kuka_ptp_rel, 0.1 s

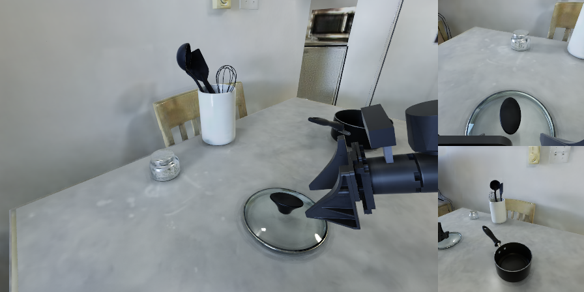R joints 17 114 56 36 -7 -2, 488 171 71, 84 38 -38, 41 -91 -1, 73. Camera 377 489 360, 67 -56 -50, -66 -75 -4

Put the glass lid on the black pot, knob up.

PTP_REL {A1 0.14, A2 2.65, A3 3.02, A4 -0.30, A5 0.15, A6 0.08}
